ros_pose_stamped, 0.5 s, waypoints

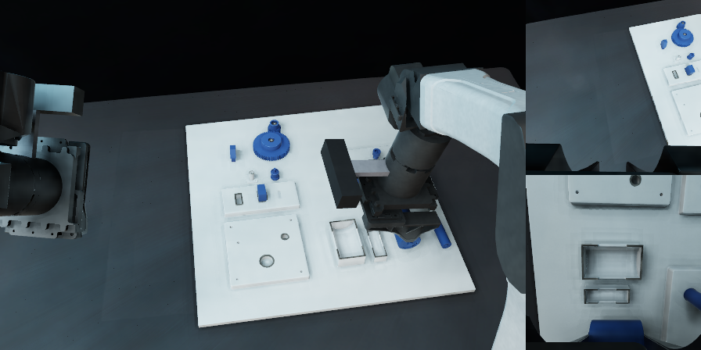R 329 -265 51, 4 17 -98, 100 0 4, 54. L 297 169 178, 59 -16 -79, -26 -97 0, 30. Camera -112 -3 708, 64 -9 -76, -15 -99 -2
right_pose: {position: {x: 0.3289, y: -0.2654, z: 0.0511}, orientation: {x: -0.703, y: -0.705, z: -0.075, w: 0.048}}
right_gripper: {position: 0.0545}
left_pose: {position: {x: 0.2974, y: 0.1689, z: 0.1784}, orientation: {x: 0.938, y: -0.125, z: 0.321, w: 0.043}}
left_gripper: {position: 0.0296}

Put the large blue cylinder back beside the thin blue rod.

right_pose: {position: {x: 0.3255, y: -0.2687, z: 0.0415}, orientation: {x: -0.704, y: -0.704, z: -0.064, w: 0.059}}
right_gripper: {position: 0.0431}
left_pose: {position: {x: 0.2973, y: 0.1690, z: 0.1781}, orientation: {x: 0.938, y: -0.126, z: 0.320, w: 0.043}}
